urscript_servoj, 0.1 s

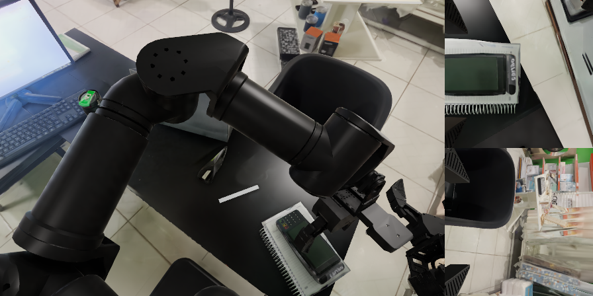R joints -19 -58 33 -116 -64 14 -28, 608 -233 185, 94 20 -29, 20 -98 -1, 108. L joints 70 168 71 -99 55 45 -52, 352 -86 147, -16 -19 -97, -88 46 6, 108. Camera 129 50 763, 42 29 -86, 58 -82 0
servoj([-0.3385, -1.0167, 0.5816, -2.0200, -1.1133, 0.2370, -0.4943]) # right
rq_move(1) # right
servoj([1.2211, 2.9248, 1.2366, -1.7344, 0.9685, 0.7819, -0.9036]) # left
rq_move(0) # left

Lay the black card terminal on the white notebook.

rq_move(0) # right
servoj([1.2020, 2.9133, 1.2723, -1.7439, 0.9574, 0.8085, -0.9430]) # left
